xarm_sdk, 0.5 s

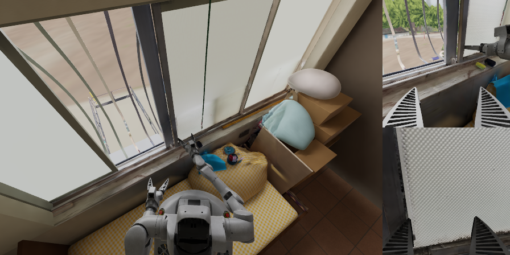R 741 93 522, 90 41 -18, 41 -91 1, 118. L 336 258 536, 92 1 -38, 1 -100 1, 119. Camera -104 -6 1675, 64 3 -77, 4 -100 -1
right.set_servo_cartesian([741.4, 92.6, 521.8, 177.3, -79.8, 27.1])
right.set_gripper_position(833)
left.set_servo_cartesian([336.3, 257.9, 536.4, 178.3, -67.5, 2.3])
left.set_gripper_position(844)

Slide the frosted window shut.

right.set_servo_cartesian([740.4, 87.2, 518.7, 179.6, -79.2, 25.7])
right.set_gripper_position(850)
